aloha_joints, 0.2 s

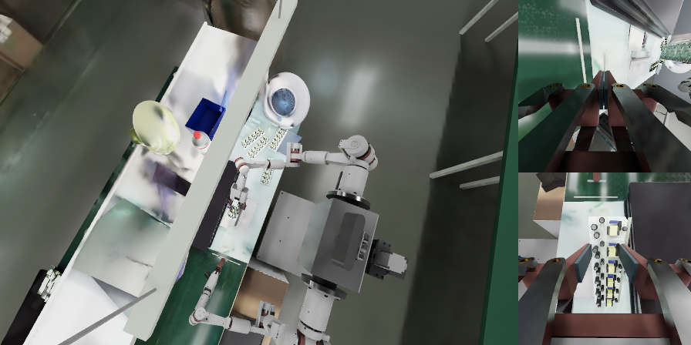R joints 138 -89 -117 -81 54 101 -46, 446 21 155, 0 57 -82, 100 0 0, 41. L joints -94 -77 85 -109 -63 107 -17, 415 308 65, -1 -72 -69, -1 -69 72, 1. Camera 292 60 1418, 8 -23 -97, -93 -36 0
[-1.638, -1.342, 1.481, -1.895, -1.093, 1.860, -0.288, 0.01, 2.403, -1.558, -2.042, -1.420, 0.938, 1.770, -0.805, 0.52]

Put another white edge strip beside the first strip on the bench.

[-1.617, -1.313, 1.466, -1.830, -1.075, 1.829, -0.209, 0.00, 2.403, -1.558, -2.042, -1.420, 0.938, 1.770, -0.805, 0.00]
